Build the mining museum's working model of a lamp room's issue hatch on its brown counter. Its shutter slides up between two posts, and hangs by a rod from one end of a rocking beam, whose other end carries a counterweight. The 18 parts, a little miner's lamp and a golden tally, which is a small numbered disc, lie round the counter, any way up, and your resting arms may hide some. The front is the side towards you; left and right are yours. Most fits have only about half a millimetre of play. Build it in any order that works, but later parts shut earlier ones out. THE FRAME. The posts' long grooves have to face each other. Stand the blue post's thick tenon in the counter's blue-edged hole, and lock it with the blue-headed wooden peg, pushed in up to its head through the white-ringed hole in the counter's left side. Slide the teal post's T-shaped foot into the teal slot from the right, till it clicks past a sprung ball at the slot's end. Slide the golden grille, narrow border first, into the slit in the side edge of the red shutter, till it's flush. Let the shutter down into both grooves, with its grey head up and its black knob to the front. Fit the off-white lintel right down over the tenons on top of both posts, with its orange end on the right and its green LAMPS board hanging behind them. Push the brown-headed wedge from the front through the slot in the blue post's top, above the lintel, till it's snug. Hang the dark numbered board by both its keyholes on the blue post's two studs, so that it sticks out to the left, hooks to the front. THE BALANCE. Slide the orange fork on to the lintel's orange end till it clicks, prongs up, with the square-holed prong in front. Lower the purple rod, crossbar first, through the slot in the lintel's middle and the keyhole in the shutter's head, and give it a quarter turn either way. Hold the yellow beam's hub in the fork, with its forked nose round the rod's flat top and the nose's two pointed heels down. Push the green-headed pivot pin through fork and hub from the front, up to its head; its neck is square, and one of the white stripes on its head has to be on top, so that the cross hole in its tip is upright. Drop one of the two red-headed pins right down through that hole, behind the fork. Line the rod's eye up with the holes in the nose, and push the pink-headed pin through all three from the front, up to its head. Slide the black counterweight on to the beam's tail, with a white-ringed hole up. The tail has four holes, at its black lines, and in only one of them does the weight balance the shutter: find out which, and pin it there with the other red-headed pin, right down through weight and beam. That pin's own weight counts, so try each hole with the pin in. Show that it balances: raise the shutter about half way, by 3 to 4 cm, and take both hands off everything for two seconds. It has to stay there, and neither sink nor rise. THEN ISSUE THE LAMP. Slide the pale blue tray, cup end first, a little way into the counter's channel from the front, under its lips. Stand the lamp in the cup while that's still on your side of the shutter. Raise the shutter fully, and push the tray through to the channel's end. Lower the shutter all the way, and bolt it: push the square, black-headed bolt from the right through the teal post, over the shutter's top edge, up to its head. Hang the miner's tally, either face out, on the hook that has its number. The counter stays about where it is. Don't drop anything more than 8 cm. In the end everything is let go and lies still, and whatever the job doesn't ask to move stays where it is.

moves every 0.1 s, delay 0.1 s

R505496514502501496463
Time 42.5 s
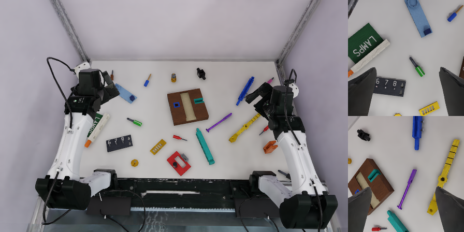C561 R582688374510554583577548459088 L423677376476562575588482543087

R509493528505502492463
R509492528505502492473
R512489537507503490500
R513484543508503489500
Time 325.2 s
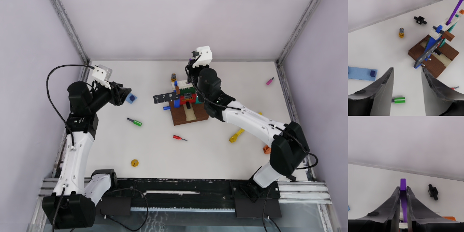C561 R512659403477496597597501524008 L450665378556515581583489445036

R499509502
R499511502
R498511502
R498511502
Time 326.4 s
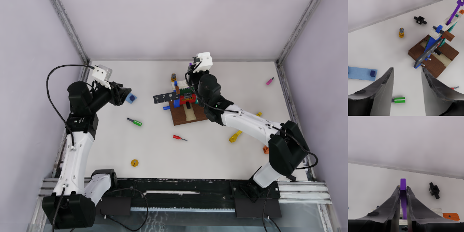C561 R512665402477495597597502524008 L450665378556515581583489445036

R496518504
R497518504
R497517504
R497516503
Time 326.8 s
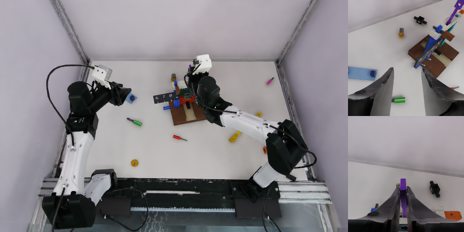C561 R512668403477495597597502524008 L450665378556515581583489445036

R497516503
R497516503
R497516504
R497517503
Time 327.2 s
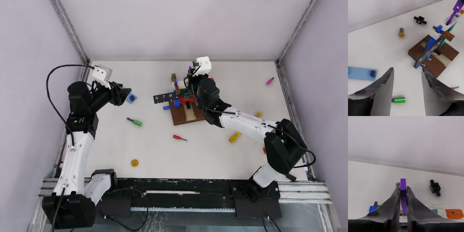C561 R512670403477495597597502524008 L450665378556515581583489445036

R498517504498500498493
R498518503498500498493
R498516503498500498493
R498515503498500498493
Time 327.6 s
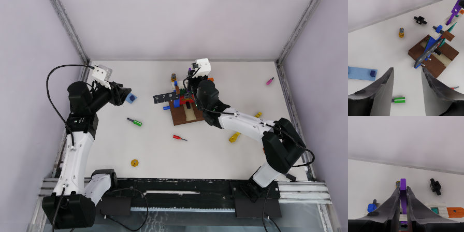C561 R512673403477495597597502524008 L450665378556515581583489445036

R498513503498500498493
R498511503
R498511503
R499511503
R499510503
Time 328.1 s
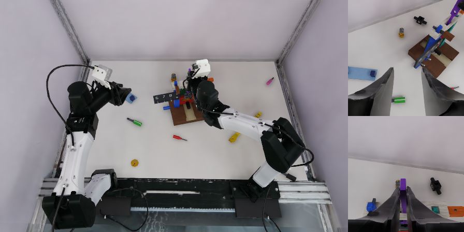C561 R512674403477496597597502524008 L450665378556515581583489445036

R499506502
hold
hold
hold
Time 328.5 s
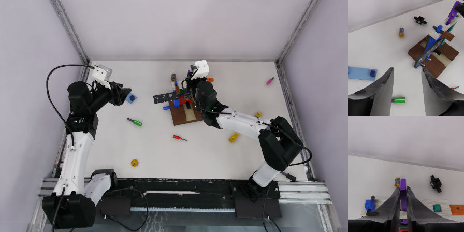C561 R512676403476497597597501524008 L450665378556515581583489445036

hold
R500502500
R500504500
R500506500
R500506500
R500506500
R500504500
R500503500
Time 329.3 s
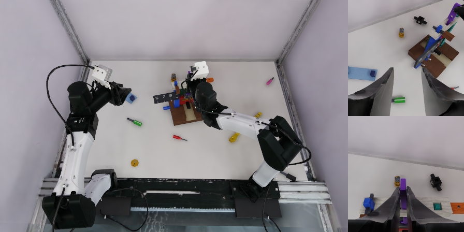C561 R512678403476498597597501524008 L450665378556515581583489445036

R500502501
R500502501
R500502500
hold
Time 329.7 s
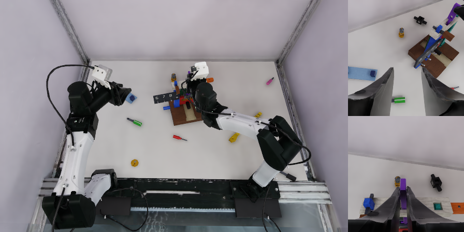C561 R512678403476497597597501524008 L450665378556515581583489445036

R500502500
hold
hold
hold
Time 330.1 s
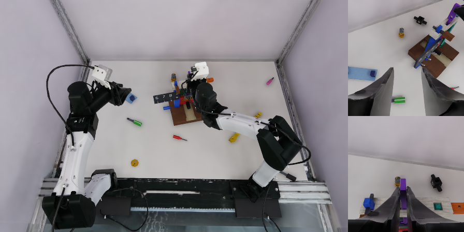C561 R512678403476497597597501524008 L450665378556515581583489445036

hold
R501502501500500500493
R501503501
R501504502
R501504502
R501503501
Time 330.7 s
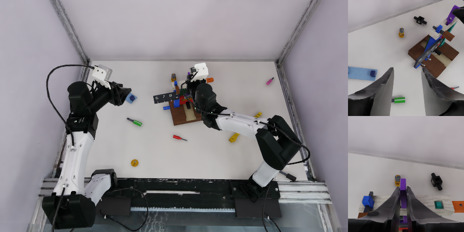C561 R511680403476498597597500524008 L450665378556515581583489445036

R502503501
R502503501
R502503501
R501503501
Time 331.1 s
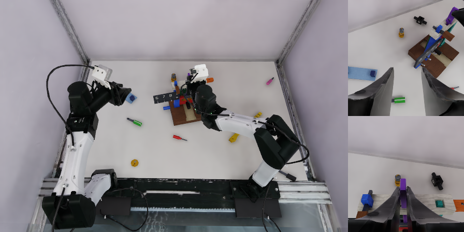C561 R511681403476497597597501524008 L450665378556515581583489445036

R501503501
R501503502
R501503502
R501503501
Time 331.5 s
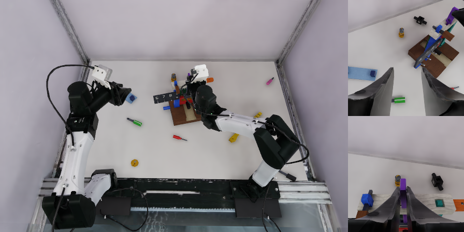C561 R512681403476496597597501524008 L450665378556515581583489445036

R501503501
R501503501
R501503501
R501503501
R501502501
R501502500
R501502500
R501502500
R501502500
R501502500
R500502500
R500502500
R500502500
R500502500
R500502500
R500502500
R500502500
R500502500
R500502500
R497501500499496499493
R494500500500492499493
R493499500500491499493
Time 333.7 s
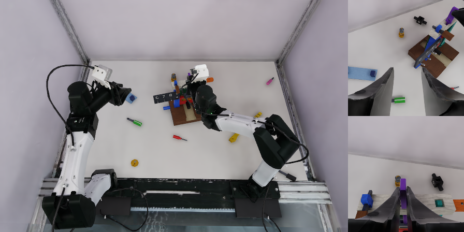C561 R512681404476496597597502524008 L450665378556515581583489445036

R492500498500488499493
R492500495500485499493
R492500494500483499493
R493500492500481499493
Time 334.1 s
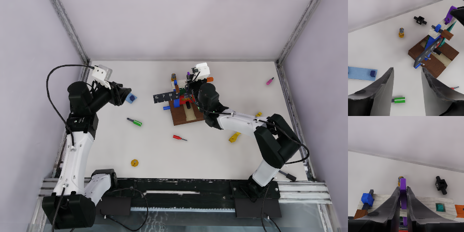C561 R511681405468496595595501532008 L450665378556515581583489445036

R493500492500480499493
R493500491500480499493
R493500491500480499493
R493500490500480499493
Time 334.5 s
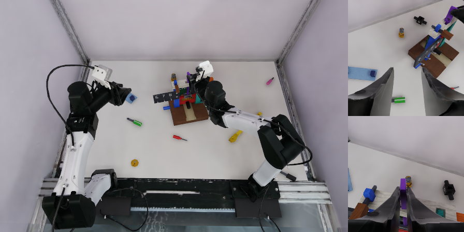C561 R511681405452496587587501548008 L450665378556515581583489445036

R494500490500480499493
R494500490500480499493
R494501489500480499493
R494501489500481499493
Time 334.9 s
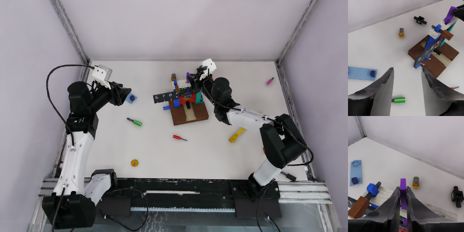C561 R511681404439496579579501561008 L450665378556515581583489445036

R494501490500481499493
R494502491500481499493
R494501492499480499493
R493501494499480499493
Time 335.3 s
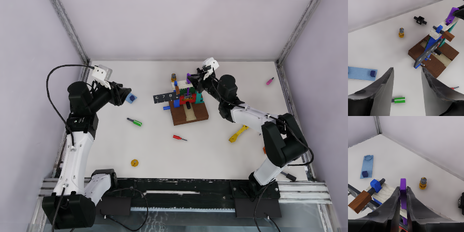C561 R511681403427496569569501573008 L450665378556515581583489445036

R493502494498480498493
R493502494498480498493
R493502493498480498493
R494501493498479498493
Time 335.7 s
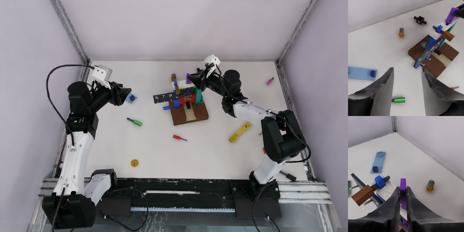C561 R511681403417497556556501583008 L450665378556515581583489445036

R494501493498479498493
R494501492498479498493
R495501492498478498493
R495502491498478498493
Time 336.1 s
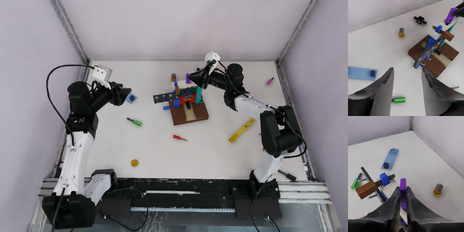C561 R511681403408498538538501592008 L450665378556515581583489445036

R496502492498477498493
R496502491498477498493
R497501491499477498493
R497501490499477498493
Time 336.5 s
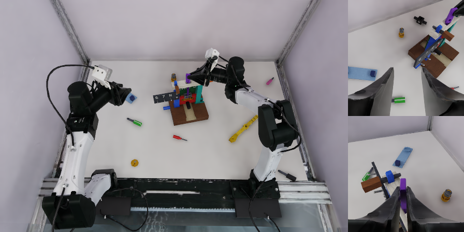C561 R511681403402499522522501598008 L450665378556515581583489445036

R498501490499476498493
R499501491499476499493
R500500493499478499493
R501500494499480500493
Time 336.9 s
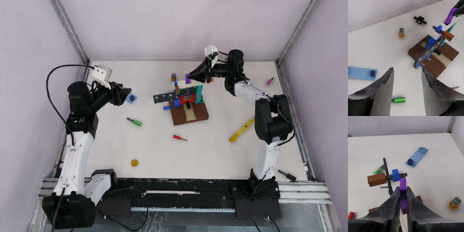C561 R511681402400500502502501600008 L450665378556515581583489445036

R500500495499483500493
R500500496499486500493
R499499498500489500493
R499498500501491500493
